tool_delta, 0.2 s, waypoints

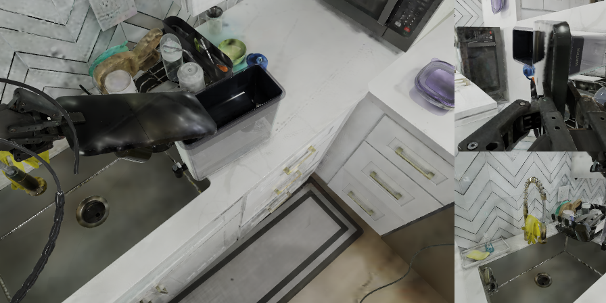R -254 437 272, 70 56 44, -46 83 -32, 20. Camera 1118, 0 89 45, 100 0 0

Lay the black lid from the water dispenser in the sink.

R496520469501500504480
